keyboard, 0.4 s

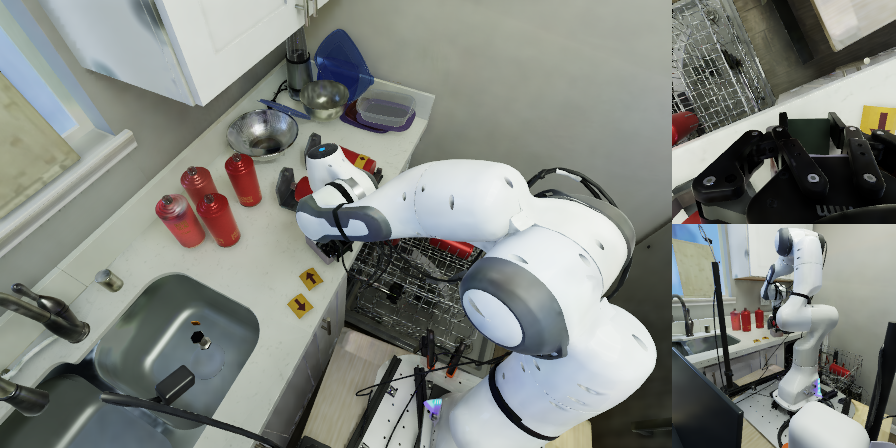R 19 823 464, 14 98 -16, -76 0 -65, 45. Camera 878, 0 83 56, 100 0 0

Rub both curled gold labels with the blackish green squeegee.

> r4 z21
